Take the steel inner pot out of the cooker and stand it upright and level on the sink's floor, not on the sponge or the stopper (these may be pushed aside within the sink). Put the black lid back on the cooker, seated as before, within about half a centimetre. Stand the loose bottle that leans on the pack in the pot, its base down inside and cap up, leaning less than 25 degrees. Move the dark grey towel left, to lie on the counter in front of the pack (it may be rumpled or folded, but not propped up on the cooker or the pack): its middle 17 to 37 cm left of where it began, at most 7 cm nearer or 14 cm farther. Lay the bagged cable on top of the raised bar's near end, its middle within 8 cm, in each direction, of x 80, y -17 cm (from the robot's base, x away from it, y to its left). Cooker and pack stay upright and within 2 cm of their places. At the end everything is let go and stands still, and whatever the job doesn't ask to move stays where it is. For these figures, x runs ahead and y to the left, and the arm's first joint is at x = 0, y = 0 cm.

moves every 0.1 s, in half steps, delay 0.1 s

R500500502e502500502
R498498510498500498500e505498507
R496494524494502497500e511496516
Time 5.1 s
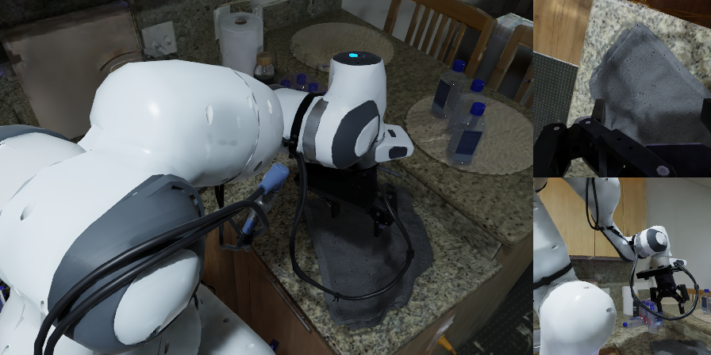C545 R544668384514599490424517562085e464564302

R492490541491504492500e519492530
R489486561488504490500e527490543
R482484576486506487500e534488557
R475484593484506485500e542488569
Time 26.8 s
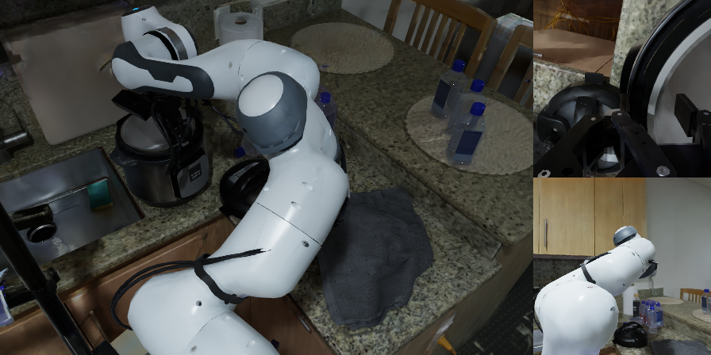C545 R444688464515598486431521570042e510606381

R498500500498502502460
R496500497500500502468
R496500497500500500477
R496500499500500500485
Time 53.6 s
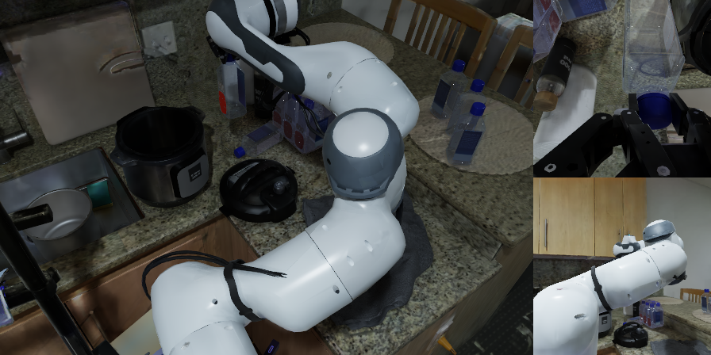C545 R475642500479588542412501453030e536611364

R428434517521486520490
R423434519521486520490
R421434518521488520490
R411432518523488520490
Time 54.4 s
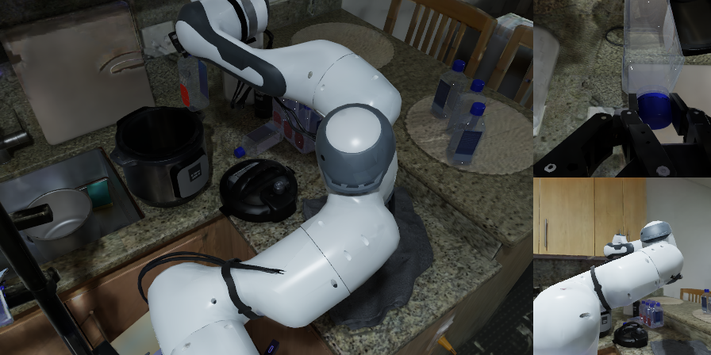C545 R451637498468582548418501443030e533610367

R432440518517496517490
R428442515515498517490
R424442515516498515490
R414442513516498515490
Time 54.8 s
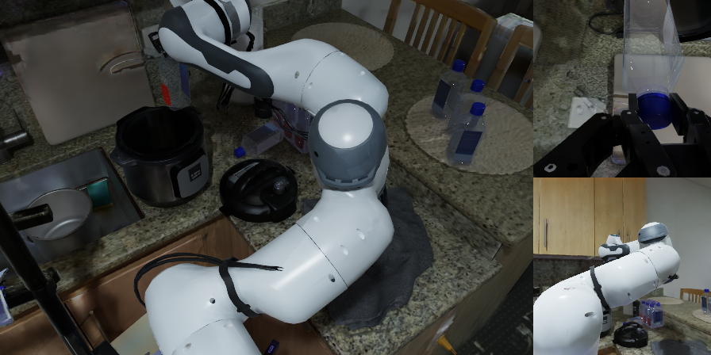C545 R438636496465580549420501441030e530610370

R432444516514500515490
R428446515512500514490
R428448515512502512490
R418450514512502510490
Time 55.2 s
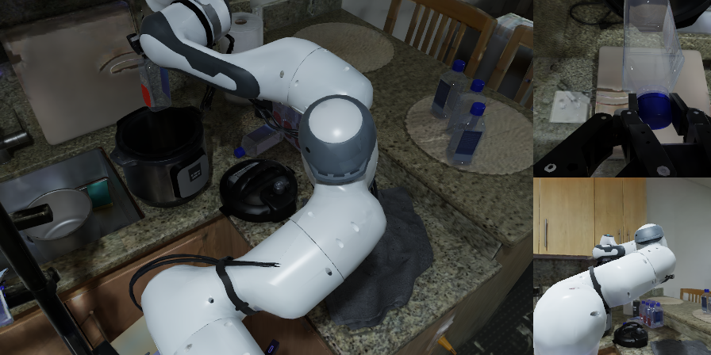C545 R428636494463579549420500439030e527610373

R434452518512504510490
R428452517512504510490
R428450517513504508490
R420450516513504508490
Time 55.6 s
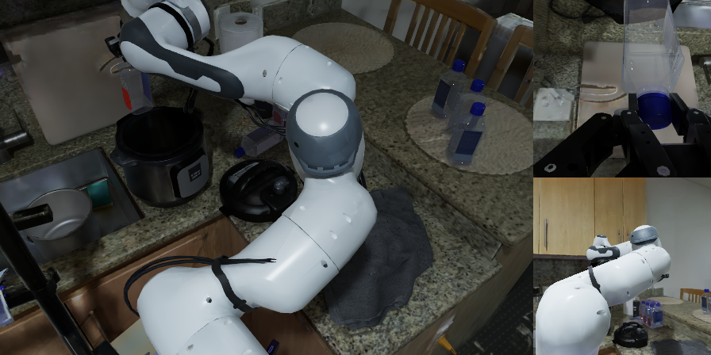C545 R416636491462579549421499439030e522610376

R433448520513504508490
R429448520513504508490
R425450521513504508490
R417450521513506508490
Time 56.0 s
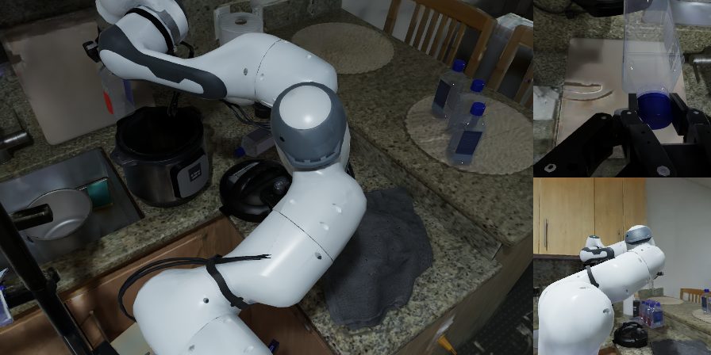C545 R405638488462579549421499439030e517609378

R435448525513504508490
R433454522513504508490
R431462522512504510490
R427468519510504510490
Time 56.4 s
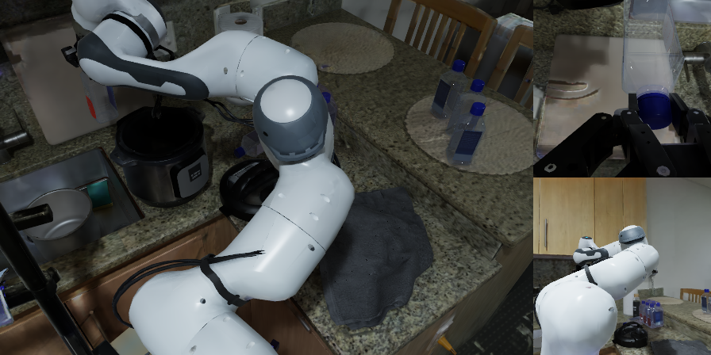C545 R394639485462579549421500439030e511608381

R422480514510504510490
R419488510510504510490
R425490509512504510490
R430498506511504508490
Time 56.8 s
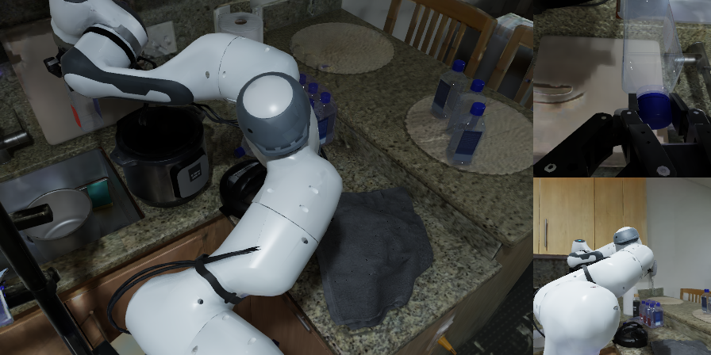C545 R383645482462579549420500439030e506608383

R436508503511502508490
R439512499511502508490
R444520494510502510490
R449526491510502510490
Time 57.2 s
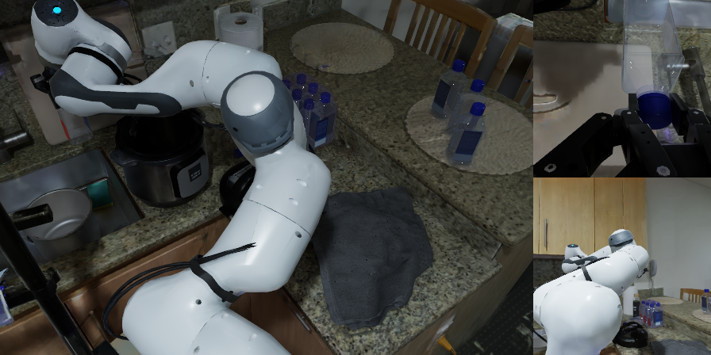C545 R375654479463579550420501440030e501609385

R449530489510500510490
R458512496510500510490
R456512494508500512490
R452514493508500512490
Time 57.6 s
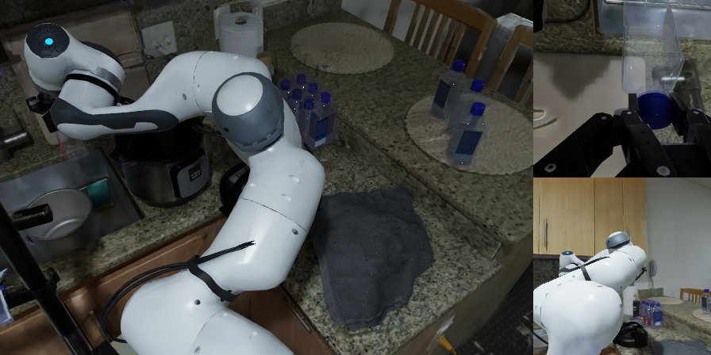C545 R370666474464578551419502441030e498611387

R447524488508498512490
R450514493508498512490
R447518490508498512490
R443522490506498511490
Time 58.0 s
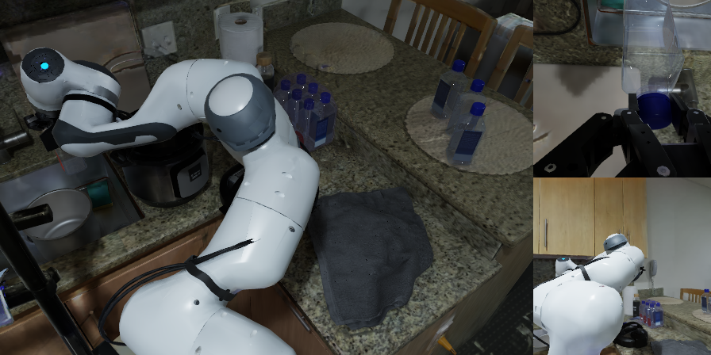C545 R367675471465578552419503442030e496612388

R438530485506496513490
R441518489506496513490
R439524489506496513490
R439530489506496513490
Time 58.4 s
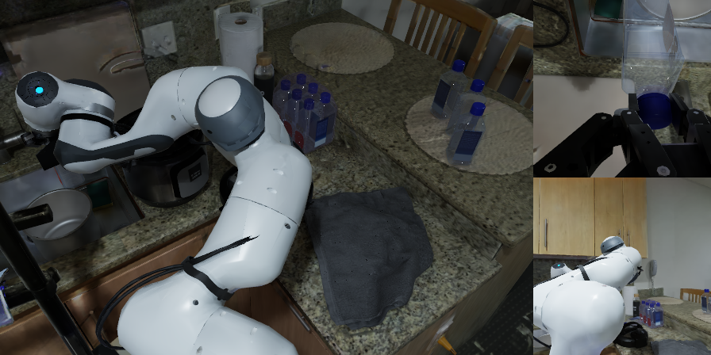C545 R363684467466578552419503442030e493614389

R435540488504496513490
R441526491504496513490
R439530491503496515490
R438532495503496515490
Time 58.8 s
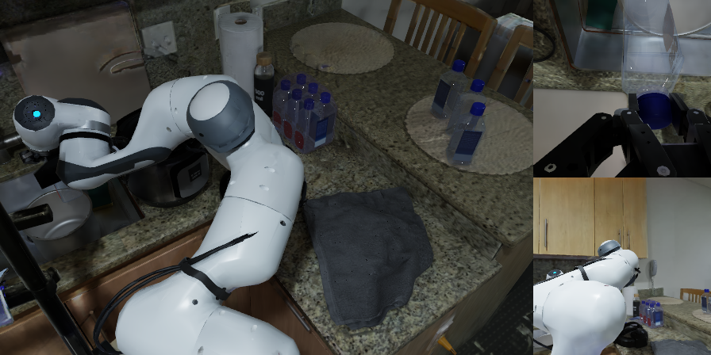C545 R359696463466578553419504442030e489618391

R436544494504496513490
R439530499504496513490
R436536503504496513490
R436540505504496513490
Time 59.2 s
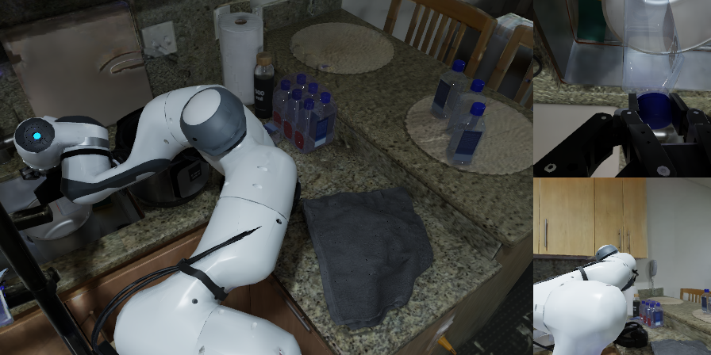C545 R357705460466578553419504442030e486622393

R434550504504496513490
R438538505502496513490
R438544503502496513490
R438548503502496513490
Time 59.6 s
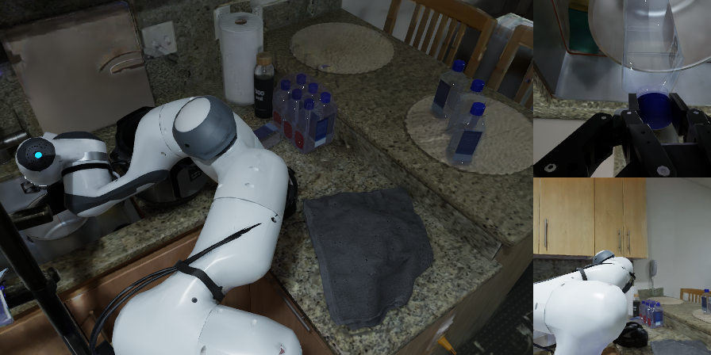C545 R354716459466577553419504442030e482627394

R440550503504496513490
R444532504502494513490
R448528505502494513490
R454520508502496513490
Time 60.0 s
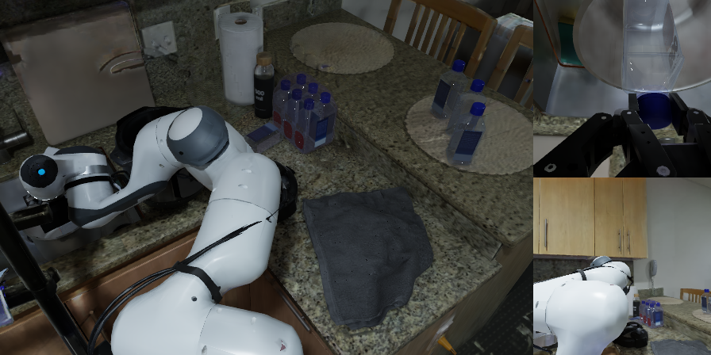C545 R352727458465577553419503442030e479634395

R458518509504496511490
R458516507502496511490
R459510501502494511490
R462502497502494511490
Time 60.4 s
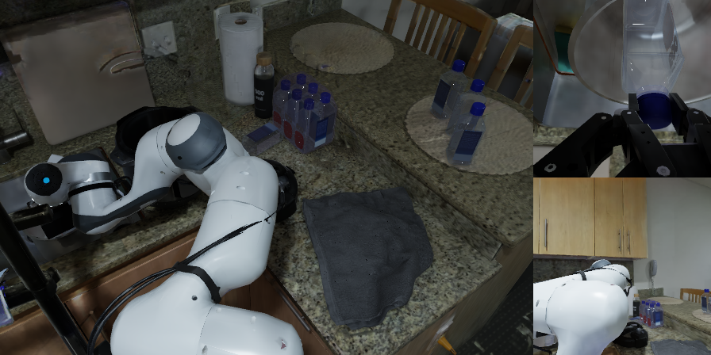C545 R352731458465577553418503442030e478637395

R464498496502496511490
R467494494502496511490
R467494494502496511490e482502499
R469496490503494509490e482500499
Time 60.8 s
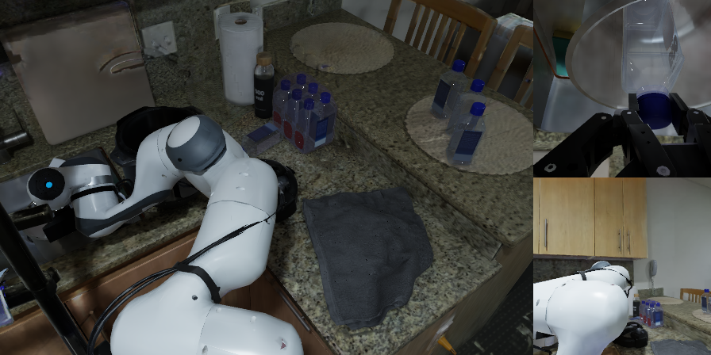C545 R352733458464577554418502442030e478638396

R472498489503494509490
R472496489501496506490
R471496491501496506490
R472496489501496506490
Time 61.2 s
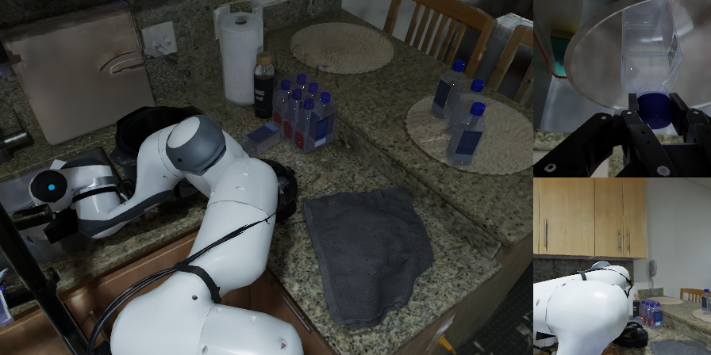C545 R352734458463576554419502442030e478638396

R472496489501496506490
R472496489501496506490
R472496489501496506490
R473496491499496504490
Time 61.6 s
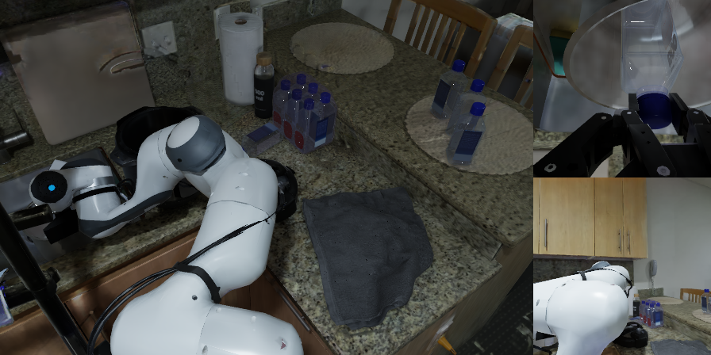C545 R352734457463575554419501442030e478638396

R477498494
R484498497
R494498501
R500498502
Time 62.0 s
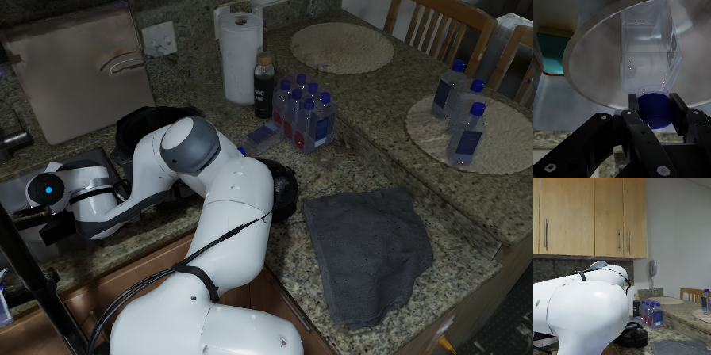C545 R348734456460575553420500440030e476638395

R503498505
R506498503
R504498503
R504498503
R504498501
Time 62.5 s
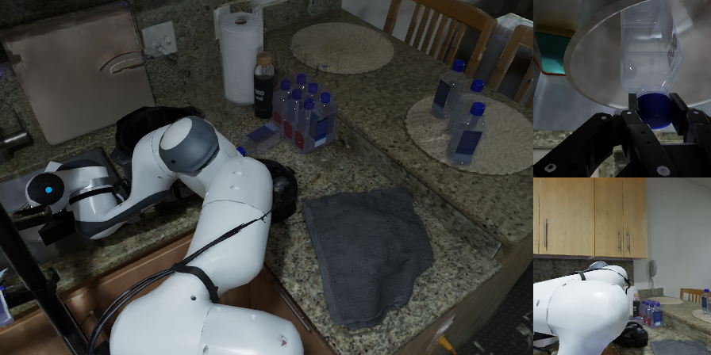C545 R348734456460575553420500441030e476639395

R504498501
R504498501
hold
R501500496500498500525
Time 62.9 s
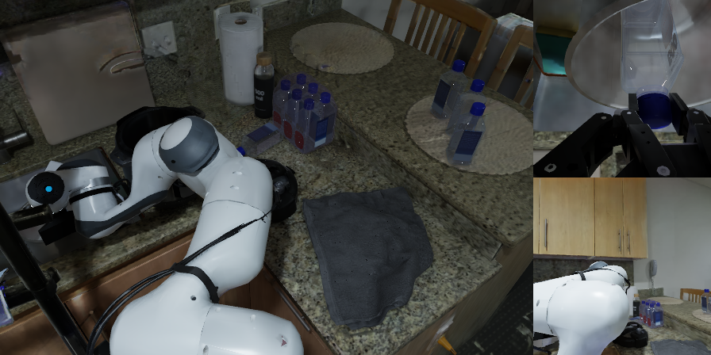C545 R348734456460575553419499441030e476638395

R499502494502498498525
R499502494502498498525
R499502494502498498518
R499490494500498498510
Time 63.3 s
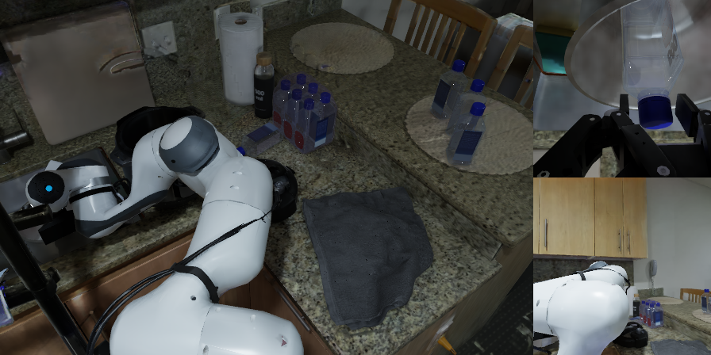C545 R348733457460575553419499441049e476638395

R499476494
R507440497
R518408499
R545386512501502496500
